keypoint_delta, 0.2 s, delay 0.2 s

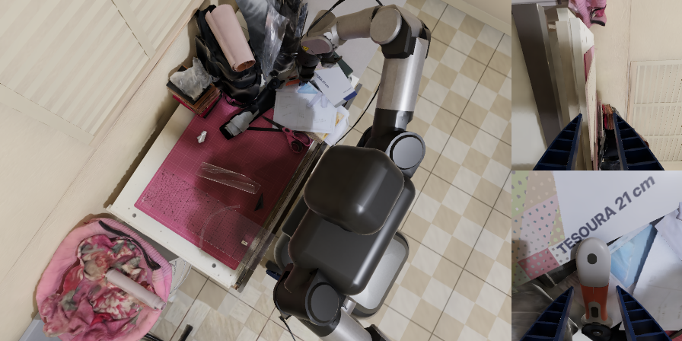R 166 1164 569, -4 100 -1, 11 -1 -99, 50. L 53 1185 -161, -87 0 49, 0 -100 0, 36. Camera 1205, 0 99 17, 100 0 0

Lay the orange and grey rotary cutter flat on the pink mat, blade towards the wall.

R495508499504499454493500553 L500500500500496501500505500
